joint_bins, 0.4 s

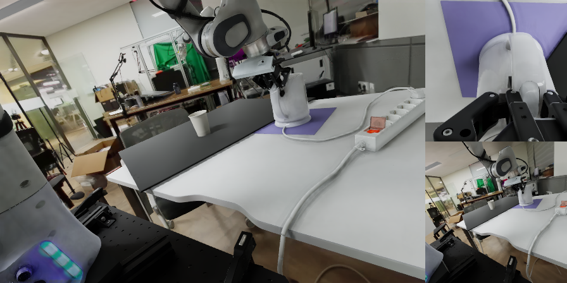R joints 1 36 -11 -107 27 166 -25, 720 -134 142, 40 -5 -92, 11 99 0, 21. Camera 1 -415 307, 70 63 -34, 56 -78 -29

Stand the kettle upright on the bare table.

128 128 128 128 128 128 128 0
